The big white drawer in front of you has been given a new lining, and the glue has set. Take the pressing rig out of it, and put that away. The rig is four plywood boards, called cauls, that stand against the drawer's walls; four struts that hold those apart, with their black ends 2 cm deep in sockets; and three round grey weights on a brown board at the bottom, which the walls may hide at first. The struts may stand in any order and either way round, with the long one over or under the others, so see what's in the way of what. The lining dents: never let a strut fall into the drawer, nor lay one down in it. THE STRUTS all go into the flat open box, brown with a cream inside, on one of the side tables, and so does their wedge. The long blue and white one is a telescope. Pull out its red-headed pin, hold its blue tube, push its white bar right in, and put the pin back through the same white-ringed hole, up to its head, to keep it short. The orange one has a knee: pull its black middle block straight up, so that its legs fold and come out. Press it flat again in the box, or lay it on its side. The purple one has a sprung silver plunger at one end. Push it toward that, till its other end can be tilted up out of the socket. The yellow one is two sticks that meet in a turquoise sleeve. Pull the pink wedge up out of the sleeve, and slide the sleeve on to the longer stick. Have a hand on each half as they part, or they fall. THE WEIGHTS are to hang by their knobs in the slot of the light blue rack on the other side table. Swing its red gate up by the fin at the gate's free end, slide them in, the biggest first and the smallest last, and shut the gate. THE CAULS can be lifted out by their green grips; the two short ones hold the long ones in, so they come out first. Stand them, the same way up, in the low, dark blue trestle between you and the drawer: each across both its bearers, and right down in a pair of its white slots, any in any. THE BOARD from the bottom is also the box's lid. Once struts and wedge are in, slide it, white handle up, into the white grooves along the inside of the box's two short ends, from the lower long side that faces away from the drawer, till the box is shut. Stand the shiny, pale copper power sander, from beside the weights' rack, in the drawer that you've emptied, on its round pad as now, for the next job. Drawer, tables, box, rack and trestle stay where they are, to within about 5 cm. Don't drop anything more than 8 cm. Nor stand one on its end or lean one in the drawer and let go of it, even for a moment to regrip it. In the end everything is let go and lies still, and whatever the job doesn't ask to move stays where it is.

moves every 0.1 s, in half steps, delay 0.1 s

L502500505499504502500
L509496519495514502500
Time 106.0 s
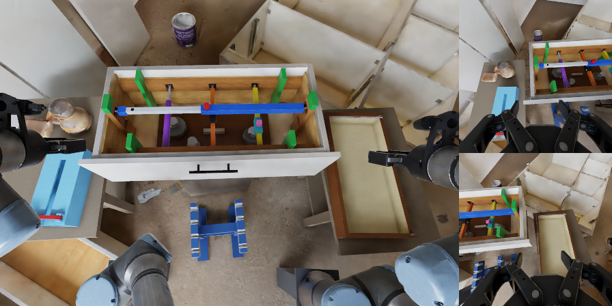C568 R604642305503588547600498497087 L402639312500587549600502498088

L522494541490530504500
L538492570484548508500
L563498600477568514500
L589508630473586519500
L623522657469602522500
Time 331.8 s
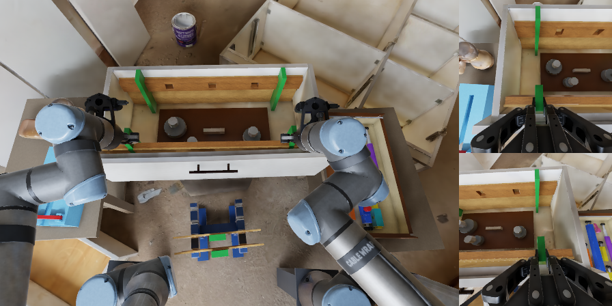C568 R557674332498591542600500503017 L423674328499595531600500503018

R500458500 L500458500
R500452500 L502452501
R500452500 L501450503
R502450501 L501450503
R502458501 L501458503
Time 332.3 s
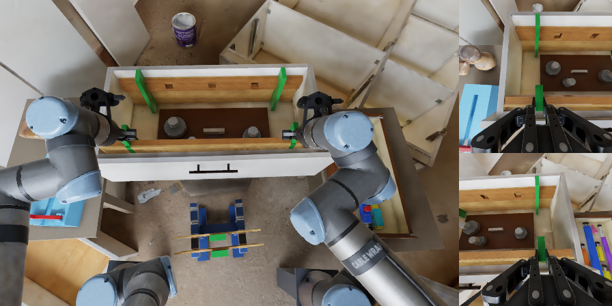C568 R557668332498591542600500503017 L423668328499595531600500503018

R502458501 L502458501
R502458501 L502456501
R502456501 L502454501
R502454501 L502450501
R502452501 L502450501
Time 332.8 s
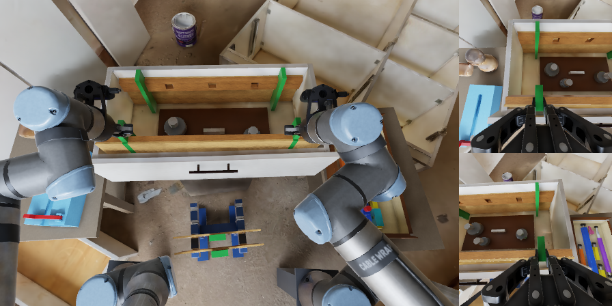C568 R557661332498591542600500503017 L423662328499595531600500503018

R502450501 L502450501
R502450501 L501450503
R500458500 L501458503
R500460500 L501458503
R500460500 L501458503
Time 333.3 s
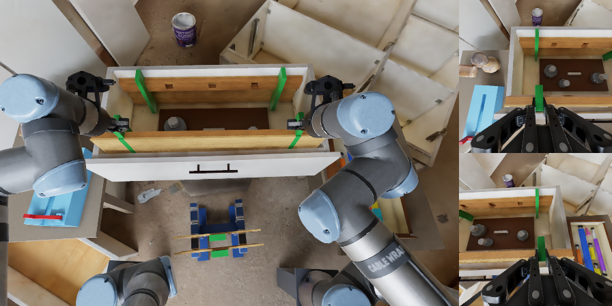C568 R557654333498591542600500503017 L423655329499595531600500503018

R500456500 L501454503
R500454500 L501452503
R502454501 L501452503
R502452501 L502450501
R502452501 L502450501
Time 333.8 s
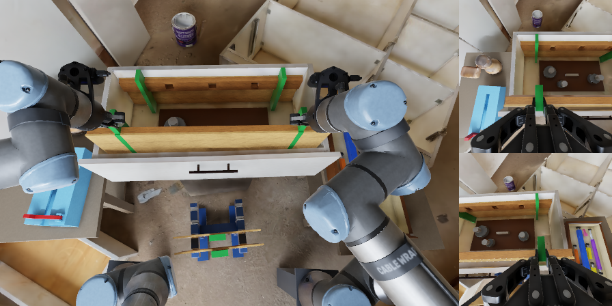C568 R557647333498591542600500503017 L423648329499595531600500503018

R502460501 L502458501
R502460501 L501460503
R502460501 L501458503
R500458500 L501456503
R500456500 L499454502
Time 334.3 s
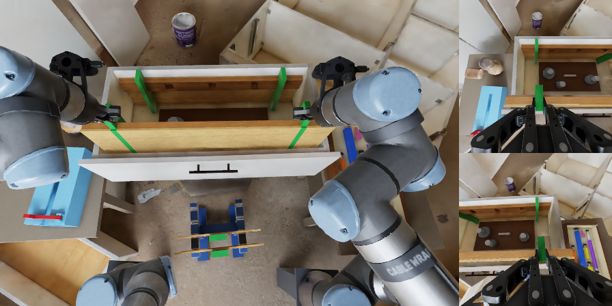C568 R557641333498591542600500503017 L423641329499595531600500503018

R499454502 L499452502
R501452503 L499450502
R501452503 L501450503
R502460501 L501458503
R501462498 L501460498
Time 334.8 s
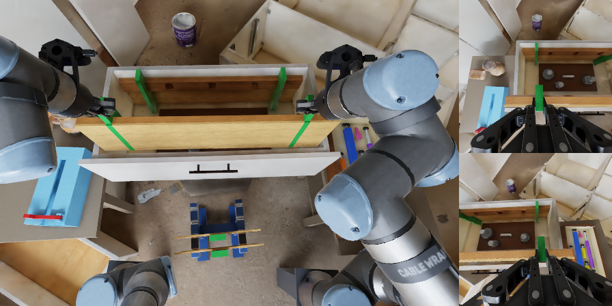C568 R557633333498591542600500503017 L423634329499595531600500503018

R500462494 L502460494
R502458490 L501456492
R501456487 L502454490
R501454487 L500452489
R501454487 L501452487
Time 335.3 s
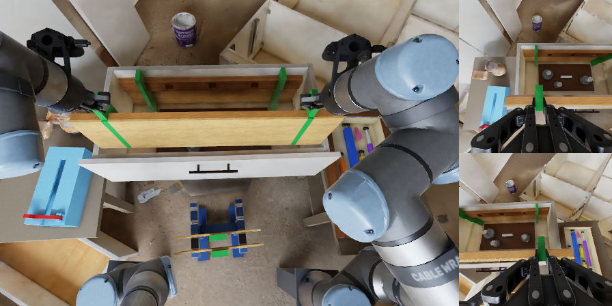C568 R557627332498591542600500503017 L423628329499595531600500503018

R500460489 L500458489
R499468480 L501466481
R501476470 L501474472
R501482461 L502480464
R503484456 L502482458
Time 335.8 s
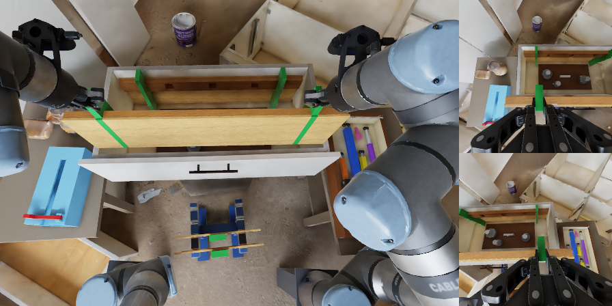C568 R557621330498591542600500503017 L423622326499595531600500503018

R502486453 L502484453
R503488451 L502484453
R503492462 L503490462
R502496464 L503494462
R502500464 L503498460
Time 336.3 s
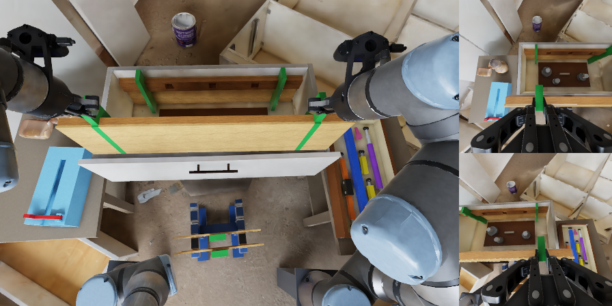C568 R557619324498591542600501503017 L423619320499595531600500503018

R502502464 L502500458
R503504462498498499490 L502502453
R503504462 L503502451500498500490
R503504460 L504502450
R502504468 L503502462
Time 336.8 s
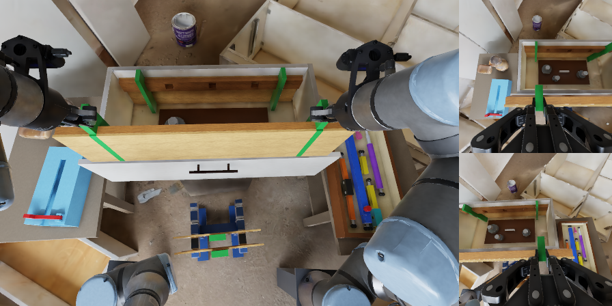C568 R557619318498591542600501504017 L424619313499595531600500503018

R502504468 L503502462
R502504468499498497490 L503502460
R503504467 L502502458500498500490
R504504465 L504502454
R503506462498496499490 L503502451
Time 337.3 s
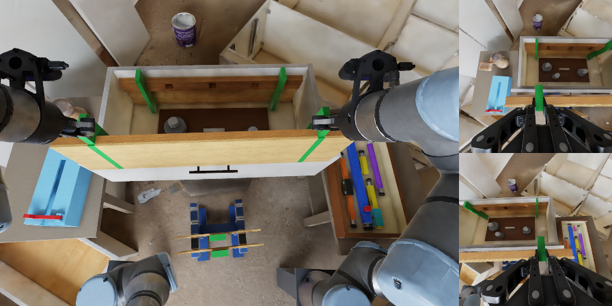C568 R557619314498591542600500505017 L424619307499595531600500504018

R503506460 L504502450500496500490
R502506468 L503502462
R503512471 L504510465
R502520475 L503518467
R502528475501498498490 L503526467
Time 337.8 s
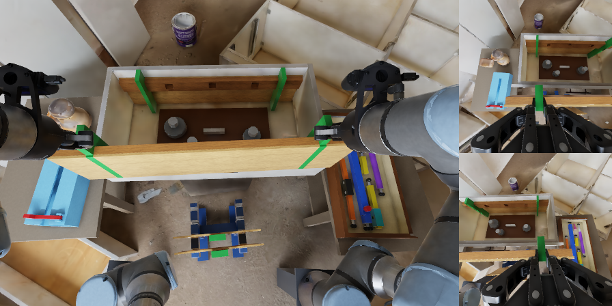C568 R558619309497591541600501506017 L424619301498595531600500506018

R502532475 L502532464
R502536475 L502534464498498499490
R503532477500498500490 L503532467
R503534477 L503532467
R503534477498496499490 L503532467500496500490
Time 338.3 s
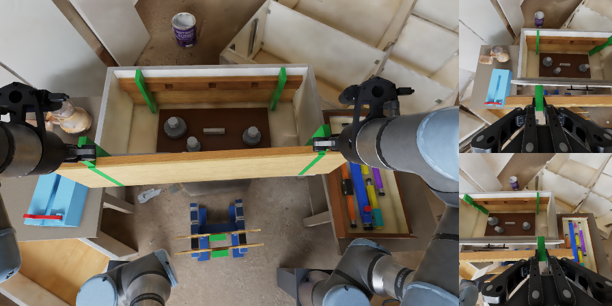C568 R558623305497591541600500507017 L425624295498595531600500507018

R501534477 L503534467
R501536477 L502534464
R502536475 L502534464
R501534477 L502530468
R502538484 L503534477
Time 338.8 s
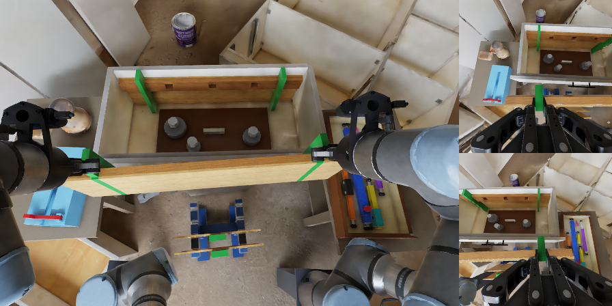C568 R558628301496591541600500508017 L425628290497595531600500508018

R502542490 L502540486
R502546494 L501544492
R501550498 L500548496
R501550498 L501550498
R501552498 L500550500
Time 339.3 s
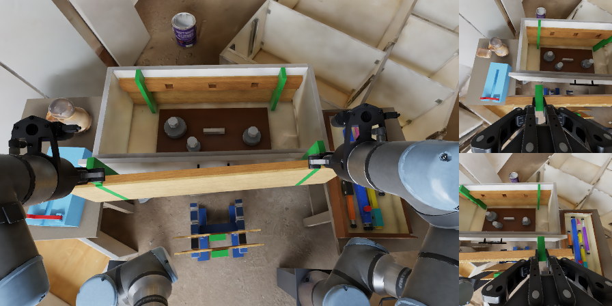C568 R558634300496591541600500509017 L425634288497595531600500508018

R500552500 L500550500
R500544500 L500542500
R500544500 L500542500
R500544500 L500544500
R500548500 L500546500
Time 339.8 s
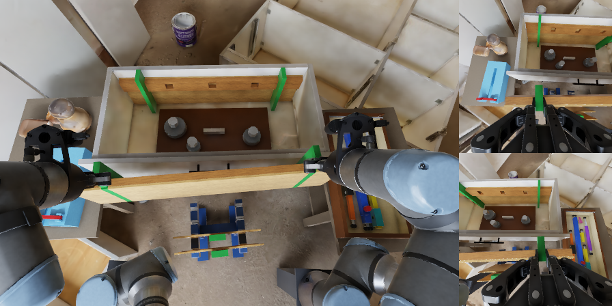C568 R558640300496591541600500508017 L425640288497595531600500508018

R500550500 L500548500
R500552500 L500550500
R501552498 L500550500
R501552498 L500550500
R501544498 L500542500
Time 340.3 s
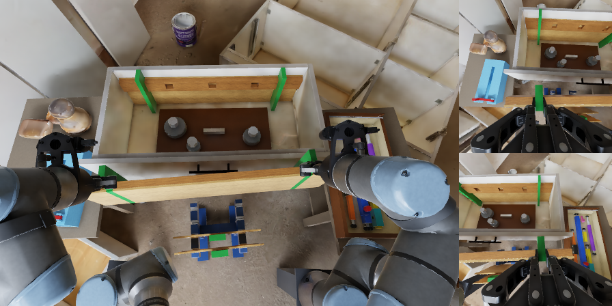C568 R558648300496591541600500508017 L425648288497595531600500508018

R502544501 L501542503
R502546501 L501542503
R502548501 L501546503
R502550501 L502548501
R503552499 L500550500
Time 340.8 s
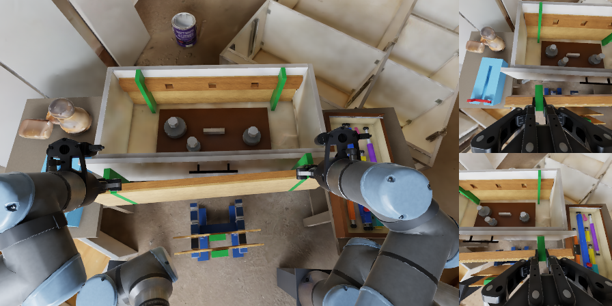C568 R558654300496591541600500508017 L425655288497595531600500508018

R501552498 L500550500
R501552498 L500550500
R501544498 L500542500
R501544498 L500542500
R500546500 L500544500
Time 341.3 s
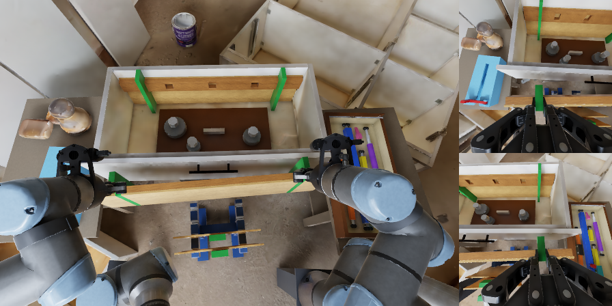C568 R558661300496591541600500508017 L425661288497595531600500508018

R502548501 L500546500
R502550501 L500548500
R502552501 L500550500
R503552499 L500550500
R503552499 L500550500
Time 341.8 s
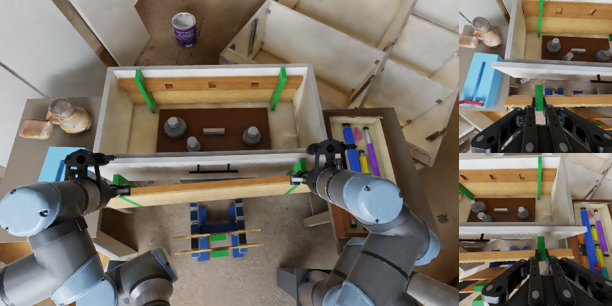C568 R558668300496591541600500509017 L425668288497595531600500508018

R503544499 L500542500
R501544498 L500542500
R503546499 L500542500
R503548499 L500546500
R503552499 L500548500
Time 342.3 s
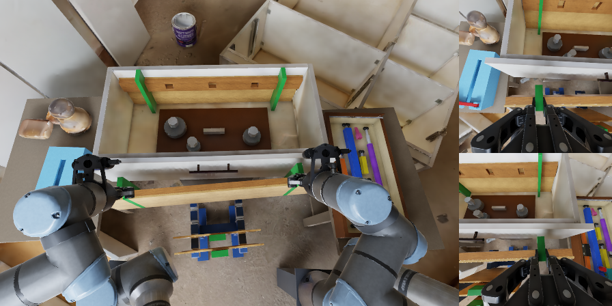C568 R558675300496591541600500509017 L425675288497595531600500508018

R503552499 L500550500
R501554498 L500550500
R500554500 L500550500
R500546500 L500542500
R502546501 L500542500
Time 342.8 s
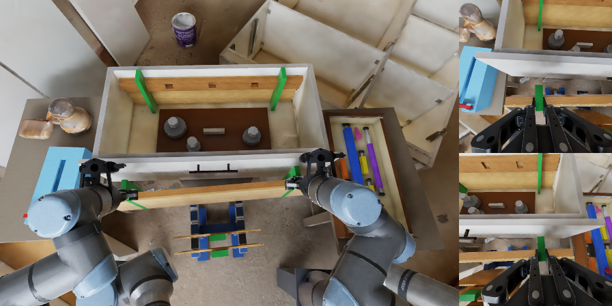C568 R558682300496591541600500509017 L425682288497595531600500508018

R503546499 L500542500
R503548499 L500546500
R503550499 L502548501
R503552499 L502550501
R503552499 L500550500
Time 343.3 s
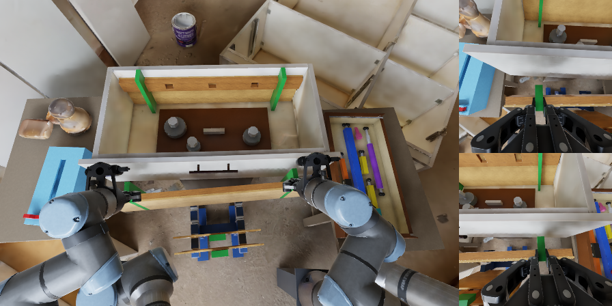C568 R558688300496591541600500509017 L425688288497595531600500508018

R503552499 L500548500
R503546499 L500542500
R503542499 L500540500
R503540499 L500536500
R503538499 L500534500
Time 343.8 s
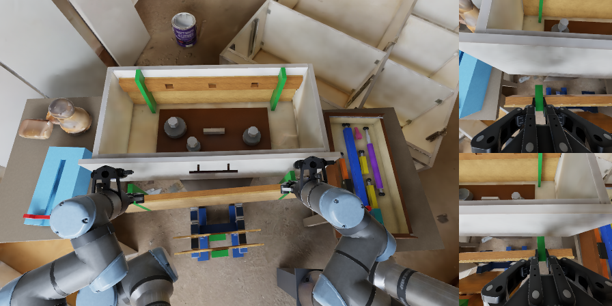C568 R558695300496591541600500509017 L425696288497595531600500508018

R503536499 L500532500
R503532499 L500530500
R503530499 L500528500
R503528499 L500526500
R503526499 L500524500
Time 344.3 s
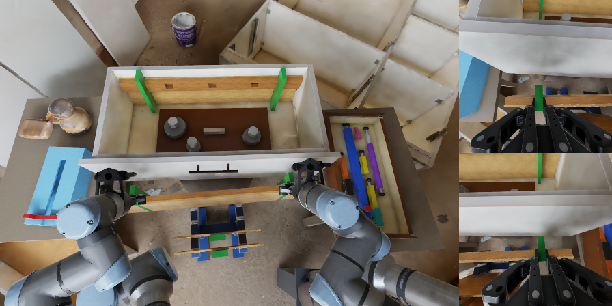C568 R558700300496591541600501509017 L425700288497595531600500508018

R503524499 L502520501
R503522499 L502518501
R503520499 L502516501
R503518499 L500516500
R503516499 L500514500
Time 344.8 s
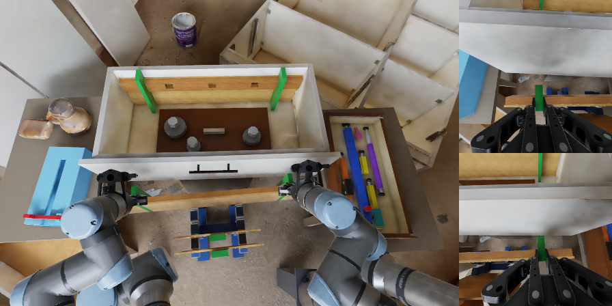C568 R558703300496591541600501508017 L425703288497595531600500508018

R503516499 L500514500
R503514499 L500512500
R503514499 L500512500
R503514499 L500512500
R503512499 L500510500
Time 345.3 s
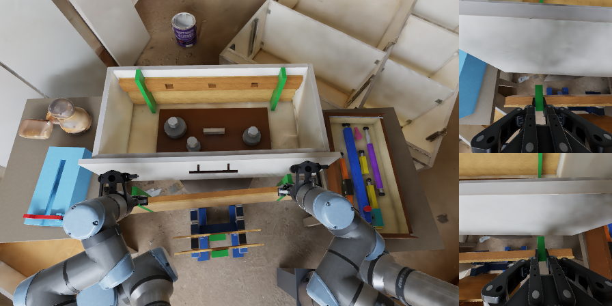C568 R558704300496591541600500509017 L425704288497595531600500508018

R503512499 L502510501
R503512499 L502510501
R503512499 L502510501
R503512499 L500510500
R503512499 L500510500
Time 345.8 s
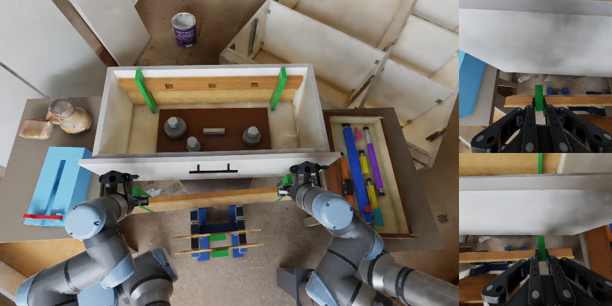C568 R558706300496591541600500508017 L425706288497595531600500508018

R503512499 L500510500
R503510499 L500508500
R503510499 L500506500
R503508499 L500504500
R503506497
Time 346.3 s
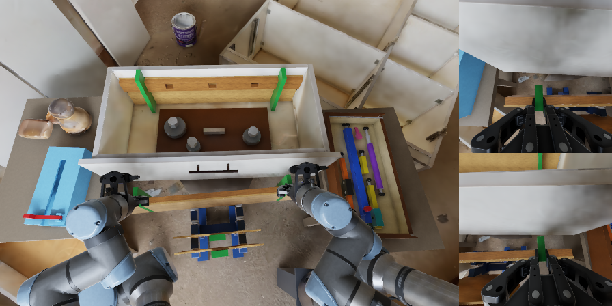C568 R558707300496591541600500508017 L425707288497595531600500508018

R503504497
R503504497
R503504499
R501504498
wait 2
R501512498 L500510500
R503520499 L500520500498498499490
R502524501 L500524500
R502526501 L500526500
R502526501 L501524498
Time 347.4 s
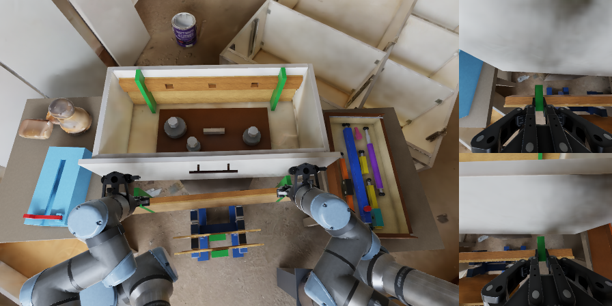C568 R558709300496591541600500509017 L425709288498595531600500509018

R502524501 L501524498
R500524500 L501522498
R500524500 L500522500
R500524500 L500522500
R500524500 L500522500
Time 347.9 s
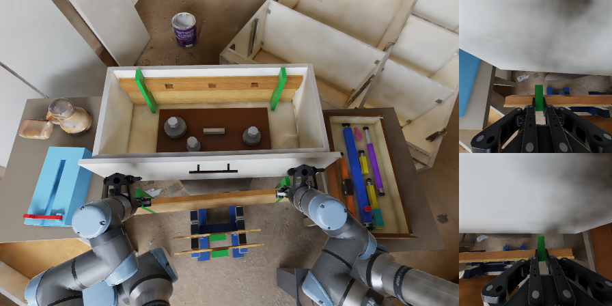C568 R558712300496591541600500509017 L425713288498595530600500509018

R500526500 L500524500
R500526500 L500524500
R500526500 L500524500
R500524500 L500522500
R500522500 L501520498
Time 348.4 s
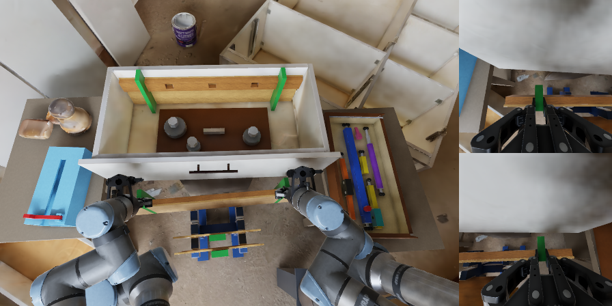C568 R558716300496591541600500509017 L425716288498595530600500509018

R500520500 L501520498
R500518500 L501516498
R500516500 L500514500
R500514500 L500514500
R500514500 L500512500
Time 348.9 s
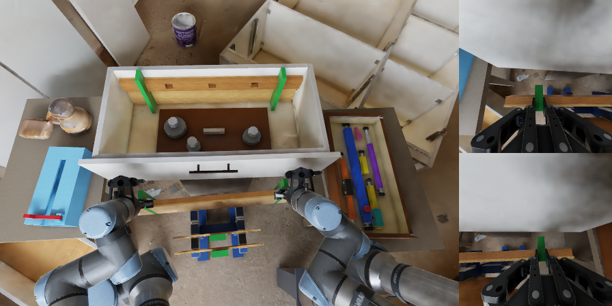C568 R558719300496591541600500509017 L425719288497595530600500509018

R500514500 L500512500
R500512500 L500510500
R500512500 L500510500
R500510500 L500508500
R500510500 L500508500
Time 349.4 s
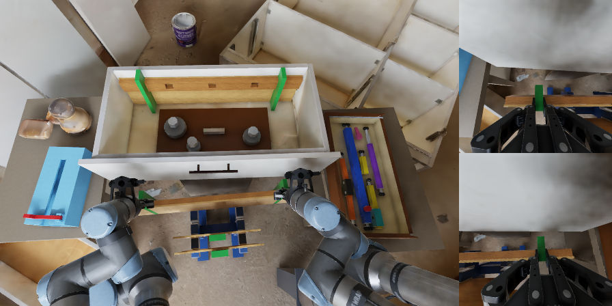C568 R558721300496591541600500509017 L425721288498595530600500509018

R500510500 L500508500
R500510500 L500508500
R500508500 L500508500
R500508500 L500508500
R500508500 L500508500
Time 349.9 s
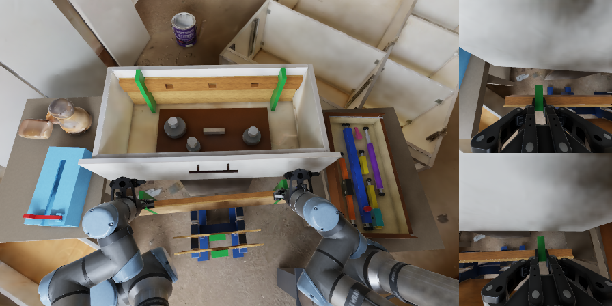C568 R558722300496591541600500509017 L425722288498595530600500509018

R500508500 L500508500
R500510500 L500506500
R500508500 L500504500
R500506500
hold
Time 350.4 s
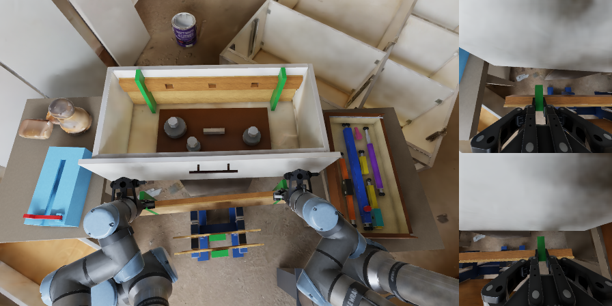C568 R558723300496591541600500509017 L425724288497595530600500509018

hold
hold
hold
hold
R500500500500498500519 L500500500500500500519
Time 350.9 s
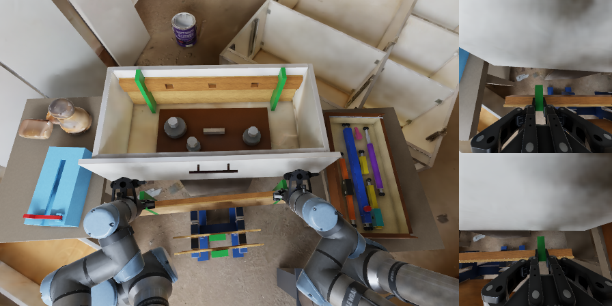C568 R558724300496591541600500509017 L425724288497595530600500509018

R500498500500498500519 L500500500500500500519
R500498500500498500519 L500500500500500500519
R500498500500498500519 L500500500500500500519
R500500500500500500511 L500500500500500500513
hold
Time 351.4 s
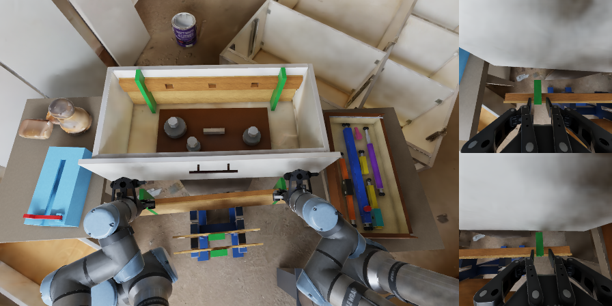C568 R559724300496591541600500509036 L425724288497595530600500509037

hold
hold
hold
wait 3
R500488494500500500516 L500490496500500500516
R502478490500500500516 L501478492500500500516
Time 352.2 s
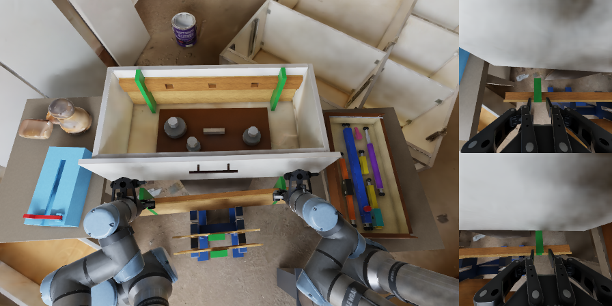C568 R559724300496591541600500509036 L425724288497595530600500509037

R502466486500500500516 L501466487500500500516
R500462485500500500515 L501462487502500501516
R501458483 L501458487
R501456483 L501456487
R501454481 L502454486
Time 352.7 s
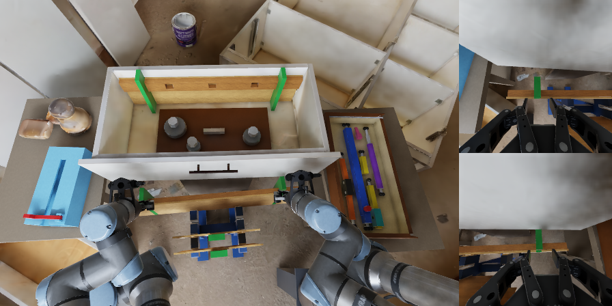C568 R559720298497591540600500509052 L425719286497595531600500509052

R501456481 L501454487
R502466486 L502466490
R501478492 L500476494
R500486496 L502486496
R501492498 L501492498
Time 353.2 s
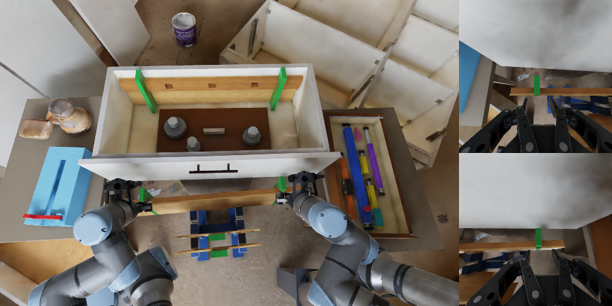C568 R559714296497591540600500509052 L425714284497595531600500509052

R500496500 L500496500
hold
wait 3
L499476502
L498420504
L500368500
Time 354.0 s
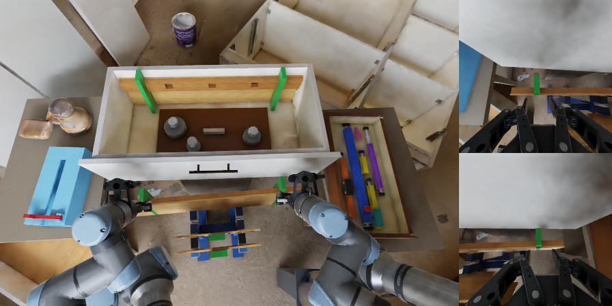C568 R559713295497591541600500509052 L425712284497595531600500509052

L502354496
L502382494
L502422494
L502458496
L501480498
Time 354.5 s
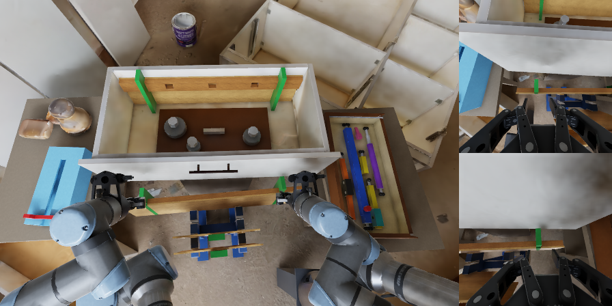C568 R559713296497591541600500509052 L425695284497595531600500509052

L501490498
L500496500
hold
hold
hold
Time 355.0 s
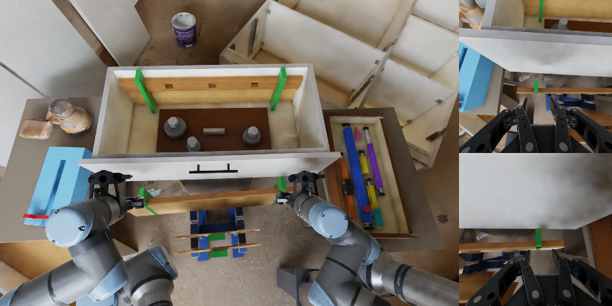C568 R559713296497591541600500509052 L426693284497595531600500509052

hold
L499496502
L495482511498500499500
L492458525496500498500
L486430544494502498500
L481406568492502499500
L474384595492502499500
L467370623490502498500
